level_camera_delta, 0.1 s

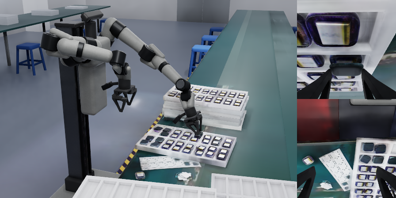R -109 589 1518, 0 100 -1, 35 1 94, 89. L 259 783 1662, 38 91 -17, 40 0 91, 43. Camera 828, 0 34 94, 100 0 0

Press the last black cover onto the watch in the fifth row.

R500500500 L499505500500500501498
